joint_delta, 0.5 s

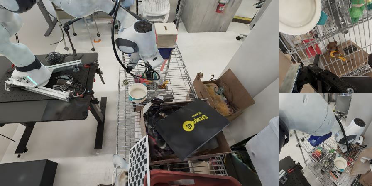R joints -12 43 7 -89 13 142 -1, 756 -51 159, 22 20 -95, 26 93 26, 88. Camera 660 -625 754, 1 58 -81, 100 -2 0

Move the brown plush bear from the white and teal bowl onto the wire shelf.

R501504500509499497501501
